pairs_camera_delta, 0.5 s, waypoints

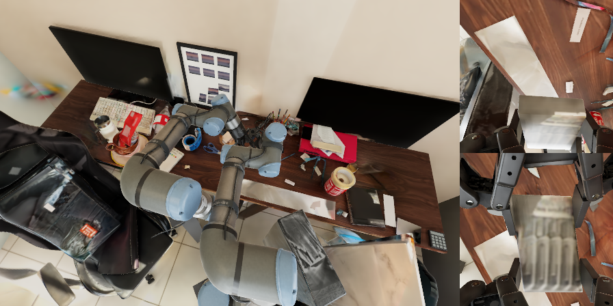R 140 17 1107, -10 30 95, 69 -66 29, 59. L 99 -9 1122, 47 71 53, 60 -70 39, 57. Camera 1194, 0 -50 -86

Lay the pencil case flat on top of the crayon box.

R: position x=+1 y=+0 z=+0 rotation rx=+0.0 ry=+0.0 rz=+0.1 grip=+21 | L: position x=+0 y=+1 z=+0 rotation rx=-0.1 ry=+0.0 rz=+0.0 grip=-40
